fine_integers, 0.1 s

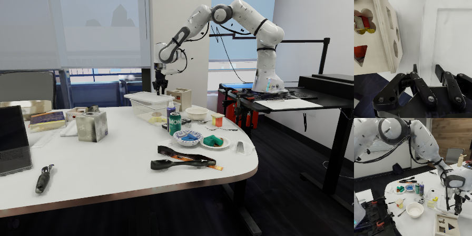R 634 -287 133, 1 1 -100, 80 61 1, 44. Camera 854 1323 476, -20 -93 -31, -98 21 0
63417,-28675,13254,13950,28144,209,4441

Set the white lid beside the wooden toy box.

63408,-28479,13335,13931,28156,180,4443
